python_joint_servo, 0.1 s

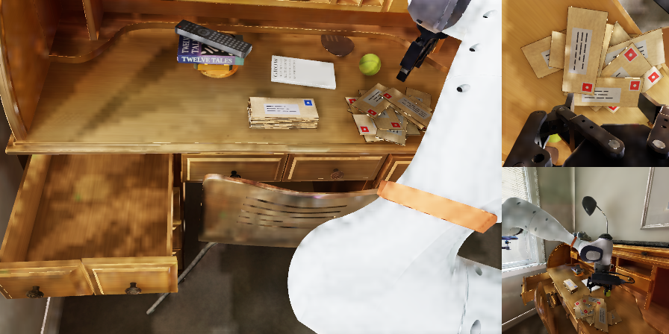R joints -38 48 -2 -74 6 118 -76, 576 -456 120, 0 8 -100, -53 84 7, 87. Camera -70 233 713, 58 -29 -76, -32 -94 11
arm.servo_j([-0.659, 0.845, -0.040, -1.283, 0.103, 2.062, -1.318])
arm.gripper.move(0.087)

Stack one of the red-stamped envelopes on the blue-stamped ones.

arm.servo_j([-0.665, 0.894, -0.052, -1.193, 0.104, 2.013, -1.283])
